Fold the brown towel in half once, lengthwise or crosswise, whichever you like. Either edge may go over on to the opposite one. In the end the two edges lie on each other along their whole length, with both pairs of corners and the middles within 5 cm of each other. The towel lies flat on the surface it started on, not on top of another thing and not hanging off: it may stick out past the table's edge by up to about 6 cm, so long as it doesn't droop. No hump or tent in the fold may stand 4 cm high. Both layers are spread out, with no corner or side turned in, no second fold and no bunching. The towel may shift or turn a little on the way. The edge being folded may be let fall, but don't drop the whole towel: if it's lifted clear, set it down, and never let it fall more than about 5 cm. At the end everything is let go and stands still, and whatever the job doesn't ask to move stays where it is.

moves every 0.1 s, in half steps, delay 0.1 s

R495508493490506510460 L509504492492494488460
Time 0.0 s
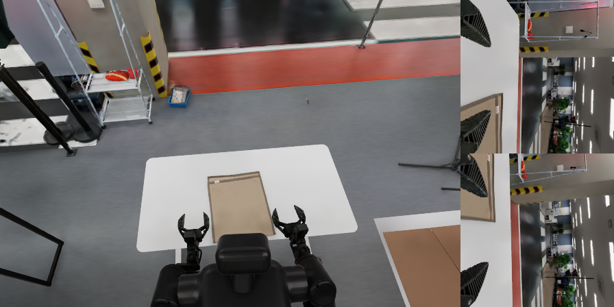C555 R561805381485511598599507515094e572776233 L447817381494511599600497506094e448784234

R490516485479514519460 L516510481483486475460
R485514481474516523460e511486485 L526508477480484470460e509488482
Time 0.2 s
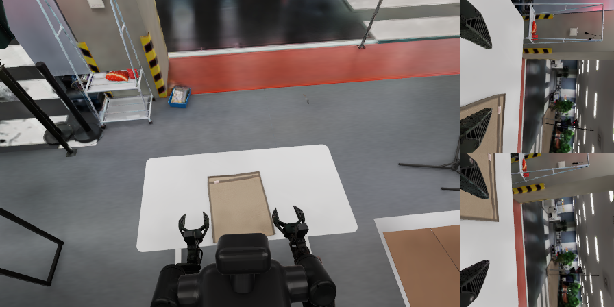C555 R560807380489518598599514509075e572775232 L448818379490518598599489512073e450783233

R485514481474516523463e526486492 L526506477480484470465e497490485
R479514480476512521479 L529504478481486472480
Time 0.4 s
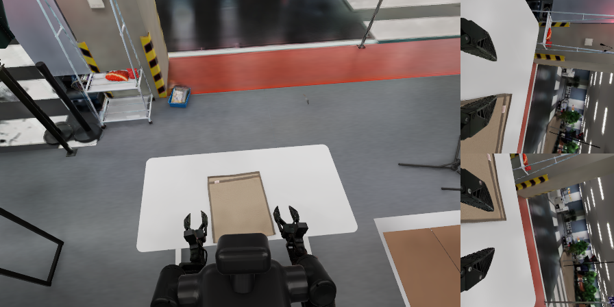C555 R560809378494527596597523500050e572774231 L450820377486527595596480520049e451782231

R480516482475514524488 L529506478481486472489
R486514483474516523500e506504505 L526506477480484470500e497500499
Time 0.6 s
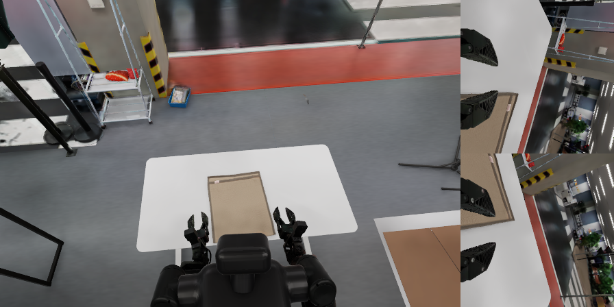C555 R557812376495536593595531493039e572774231 L452821374484535592592472527039e451782231

R490510485476516521500e518506512 L525506480481484469500e491502504
R484512487478512520500 L526504482482486471500
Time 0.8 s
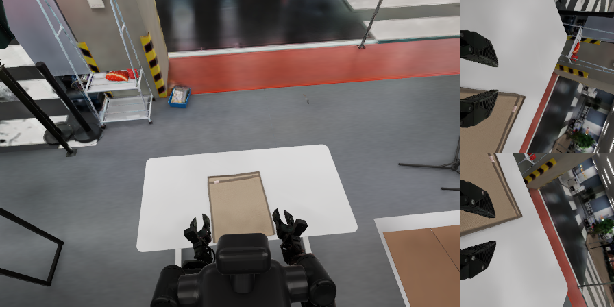C555 R556813374498545589591537483038e572775232 L455822372483544588586464535039e452782231

R487514487478514520500 L525504483481486472500
R492512488476516521500e496518522 L525504483481484472500e493510515
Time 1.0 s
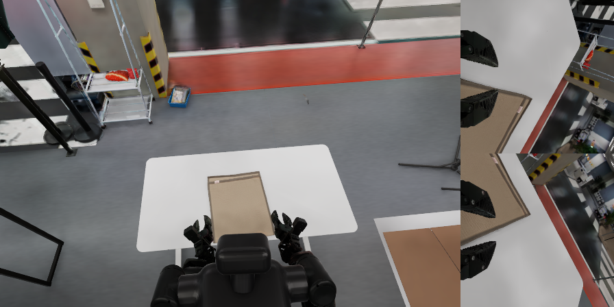C555 R554816372498553585587542475038e571776233 L457824369483553583580458543039e452782232

R492510488477516523500e508518526 L523502484484484472500e488512518
R493512490478514520500 L523504484484486472500
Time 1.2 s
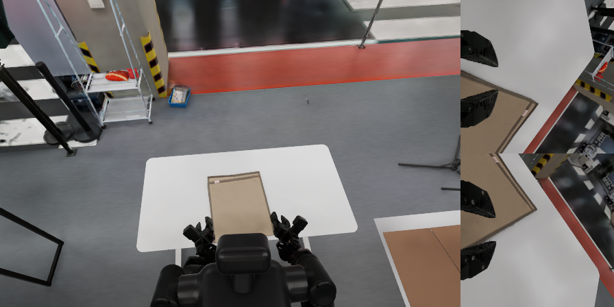C555 R553817370498560580581547466038e570778236 L459825367484561578573454551039e452783233

R492516488478516520500 L523506484482486471500
R494516492478518520500e503520532 L519506485481484472500e493512522
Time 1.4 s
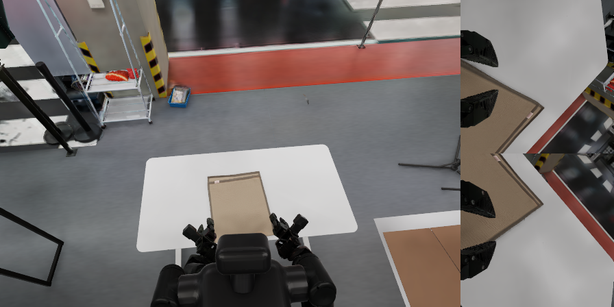C555 R552819368498567574576550457038e569780238 L462826364487568572565450558039e452784235

R495520489476518521500e521518534 L516506484481484472500e487514523
R489522488475514520500 L521506485484484472500
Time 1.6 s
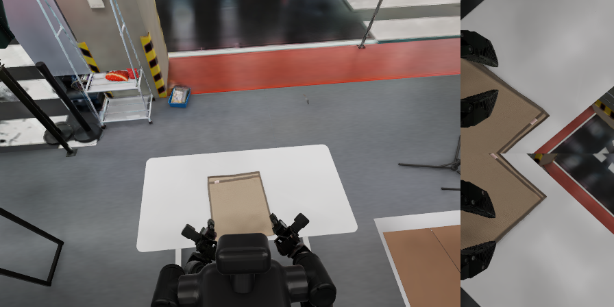C555 R552821367497574568568551448038e569782241 L464827362491574566555449566039e452785236

R488522489474514523500 L520508484482484474500
R492520491474516523500e511516534 L522510483481484472500e491512523
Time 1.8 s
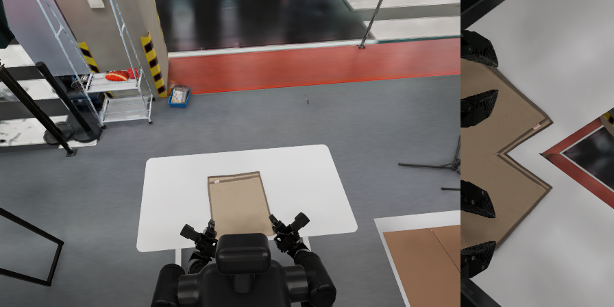C555 R549824365494580560561551439038e570784245 L467829360495580560546449572039e452786238

R496520491476518521500e526510531 L520510486481484472500e487512523
R489522488476514521500 L521512485481484472500
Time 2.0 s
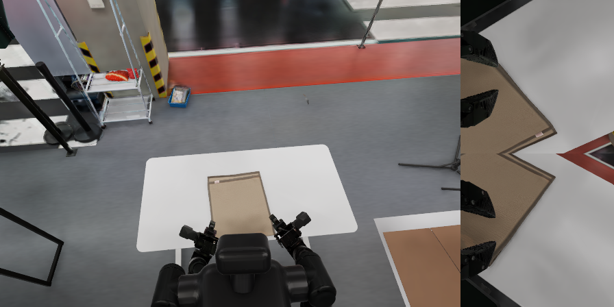C555 R549825364491584553553549431038e570785248 L469830358500584554536450579039e451787240

R487524487474514523500 L521512485481484472500
R493522490476516521500e516510530 L518512483481482472500e492508517
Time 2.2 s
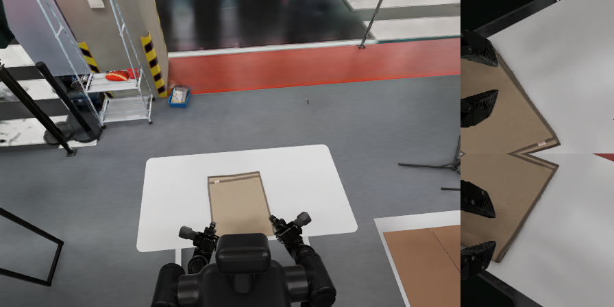C555 R548828362486588545546546424038e571786250 L471831356506588547526453584039e451788242

R493522490476518521500e529506528 L516512484481482472500e485508517
R491526487473516521500 L520514484481486472500
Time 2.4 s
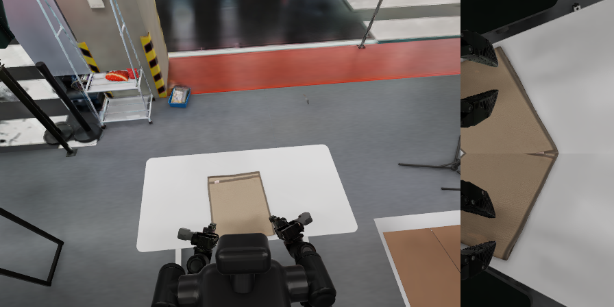C555 R547830361482591538536542417038e572787253 L473833354513590541516457589039e451788243

R488524489473514521500 L520514484481486472500
R496514498486510512500e528500520 L509508492489488483500
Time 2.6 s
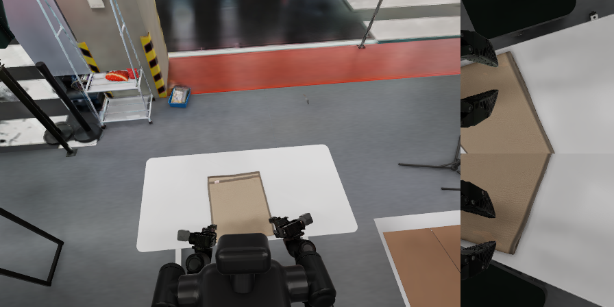C555 R546833359476592530529536411038e574788256 L476834352520591535507463592039e451789245

R497512499488510511500e542496515 L505508494491490487500e472506512
R492516488483508514500 L512510489488490482500e466506514
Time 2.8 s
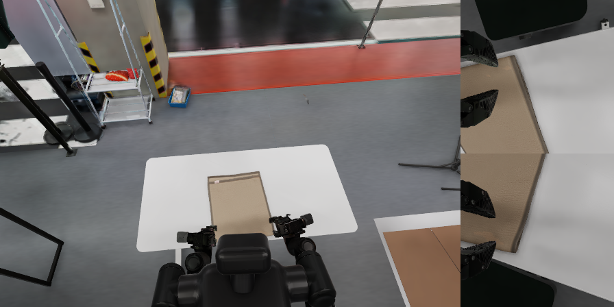C555 R546834359474593527524534409038e576788258 L476835351524591533501465594039e450789245

R492516491485508513500 L510510490487492485500
R499508498492506506500e531494513 L507504495493496493500
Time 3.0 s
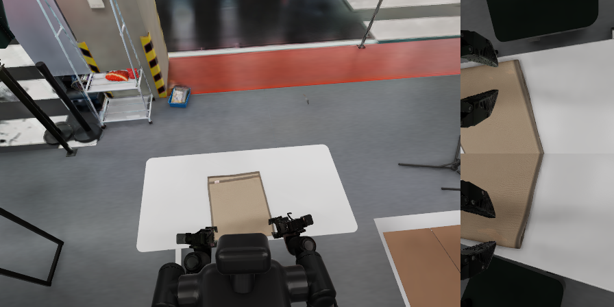C555 R545835358470593523520529407038e578787259 L478836349528591530497470595039e448790246

R499508498493506507500e543490514 L505504497494494492500e468502510
R497510495491504508500 L508506494492492488500e459502511
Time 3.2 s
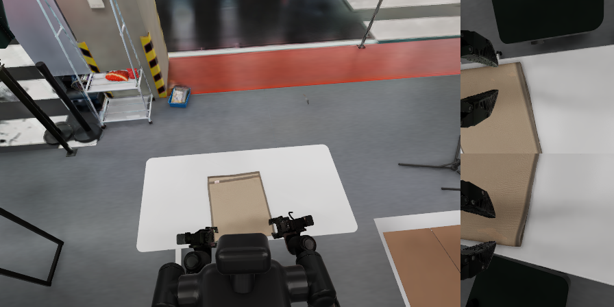C555 R545836358468592521517528405038e581787260 L478837349530591528493472596039e446790247

R497512495488506511500 L507508493492494488500
R498512497487508509500e530494518 L510508493491494487500
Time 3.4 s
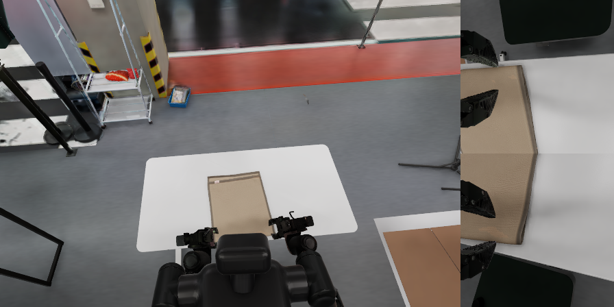C555 R544837357465592518515524404038e583787261 L479837348534590526491476597039e444790248

R500508500490506507500e541490518 L504506495493494490500e471500510
R499504498 L502502499497496495500e468500510
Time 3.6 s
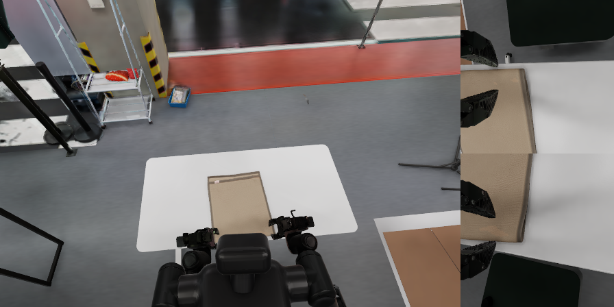C555 R544838357463592515512521403038e585786262 L480838347537590524487479597039e442790248

hold
L502498503
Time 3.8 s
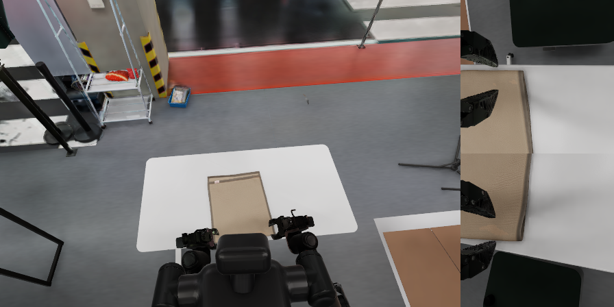C555 R544838357463592515512520403038e587786263 L480838347537590524487480597039e440790249

hold
hold
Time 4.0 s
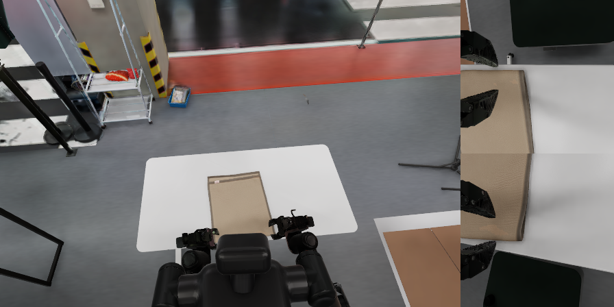C555 R544838357463592515512520403038e587786263 L480838348537590524487479597039e439790249

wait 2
R502514496 L498512497
R505524494500502500500 L495522496500502500500
R507528488e536482492 L492528491e453494503
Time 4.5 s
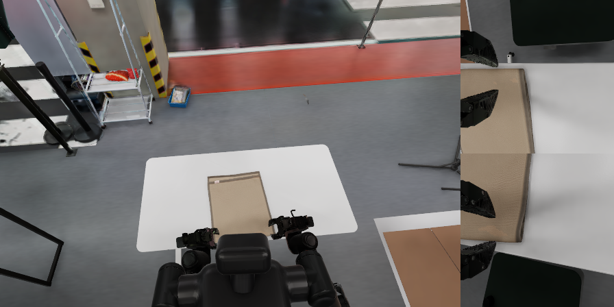C555 R544840357463592515511521403038e588785263 L480840348538589524487479597039e438790249

R507522488e547478497 L490524492e445494508
R508520487 L493518493
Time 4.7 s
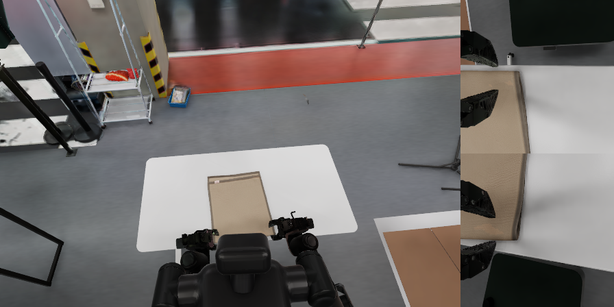C555 R545842356463592516510521403038e591784262 L478842347537590524487479597039e434789249

R502518489 L498514497
R502516492500502500500 L498516497500502500500e464494510
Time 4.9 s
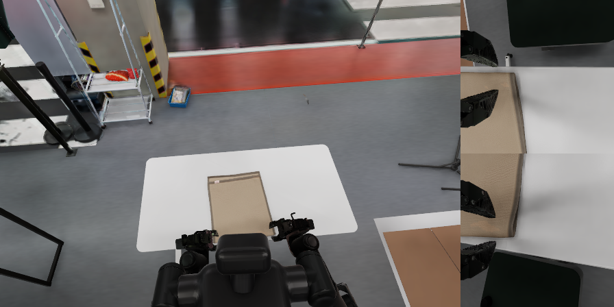C555 R546844356463592515511521403038e593783262 L478844347537590524488479597039e431789250

R504514492e533482502 L497516495e455492512
R504514492e539480507 L492514496
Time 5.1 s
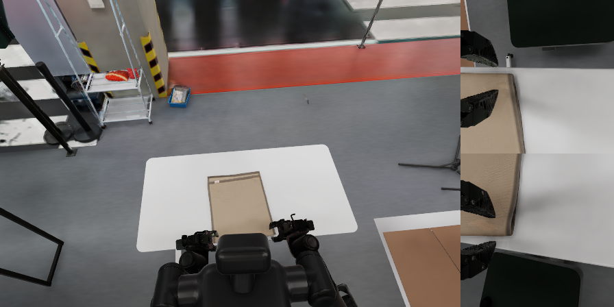C555 R546845355462591516509521403038e595781262 L478845346538589524488479597039e428788250

R504508492499498498462 L498506497498502501461
R495504493498500501462 L499504498498502501461
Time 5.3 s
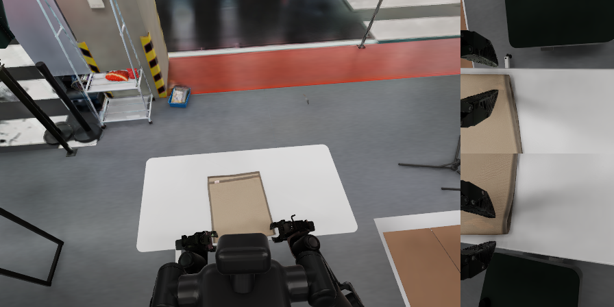C555 R546846355463592516510521403029e598780262 L478846346537590523488479597029e426788251

R499502496500500500472 L500500500500500500471
R501502497500500500491 L502502499500500500491
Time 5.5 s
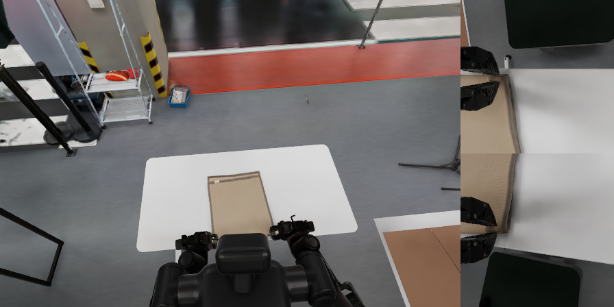C555 R546846355463591516510521403009e598780262 L478846346537590523489479597009e426788251

R501500497499500498492 L501502497500500500491
R501500497499500498492 L501502497500500500491
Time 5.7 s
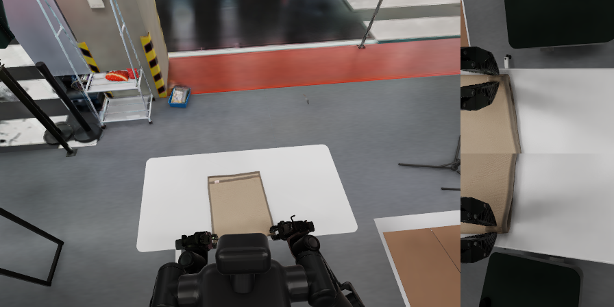C555 R546846355463592516510521403009e598780262 L478846346537590524489479597009e426788251

hold
hold
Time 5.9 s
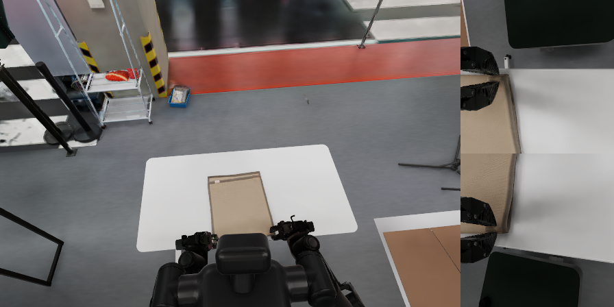C555 R546846355463592516510521403009e598780262 L478846346537590524489479597009e426788251

hold
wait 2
R498454508511500502492 L498452508511500502491
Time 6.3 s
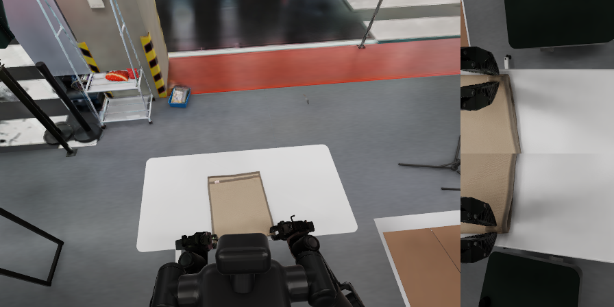C555 R546846355464592516510521403009e598780262 L478846346537590524489479597009e426788250

R499408516524500503492 L499406516524500503491
R498388540529500504492 L498388540530500501491
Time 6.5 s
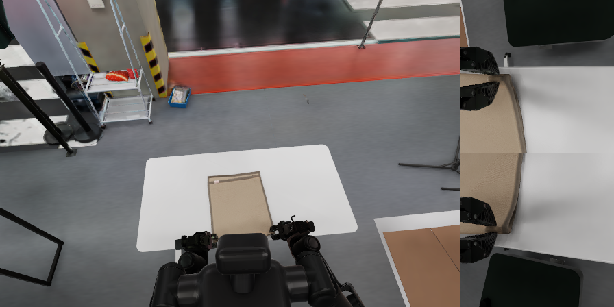C555 R546837356462590523510528405009e598779260 L477838348536588531489471595009e425787249

R495396557528500502492e524488510 L497396556528500502491
R494398572528500502492e526492531 L494398569528500502491e481506542
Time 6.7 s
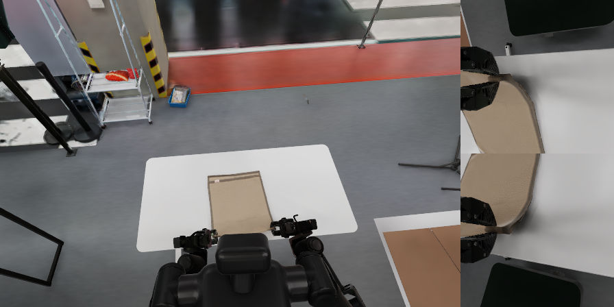C555 R545827361461587531509537407009e600778260 L477828352535585539489463592009e424787250

R493398575528500502492 L495398574528500502491e478508554
R492400581528500502492 L494400579528502502491
